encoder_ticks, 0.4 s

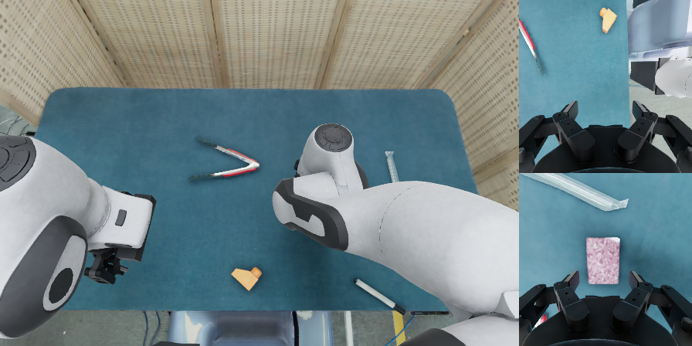R joints 8 23 5 -130 -5 152 38, 523 -126 45, 0 0 -100, -92 -39 0, 78. L joints -1 -40 -1 -155 0 112 45, 318 240 290, -6 1 -100, -100 3 6, 85. Camera 248 2 856, 37 1 -93, 6 -100 2
2135,2305,2110,574,1997,3776,2485,78,2036,1598,2039,290,2049,3317,2561,85

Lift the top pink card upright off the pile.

2138,2330,2107,580,1991,3796,2493,78,2036,1598,2039,290,2049,3317,2561,85
